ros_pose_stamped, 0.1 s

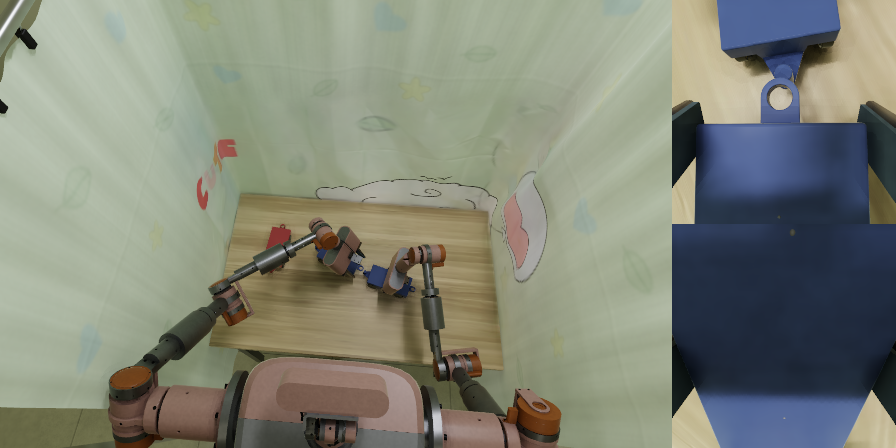R 464 -161 36, 4 15 -99, -96 27 0, 72. L 499 -46 68, -9 -46 -88, -92 38 -11, 74. Camera 24 -4 1399, 43 3 -90, 8 -100 1
right_pose: {position: {x: 0.4644, y: -0.1610, z: 0.0357}, orientation: {x: -0.602, y: 0.795, z: 0.049, w: 0.061}}
right_gripper: {position: 0.0724}
left_pose: {position: {x: 0.4995, y: -0.0461, z: 0.0684}, orientation: {x: 0.526, y: -0.815, z: 0.176, w: 0.166}}
left_gripper: {position: 0.0737}

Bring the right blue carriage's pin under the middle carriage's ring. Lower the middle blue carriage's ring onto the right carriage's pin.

right_pose: {position: {x: 0.4694, y: -0.1470, z: 0.0357}, orientation: {x: -0.601, y: 0.796, z: 0.044, w: 0.058}}
right_gripper: {position: 0.0546}
left_gripper: {position: 0.0547}
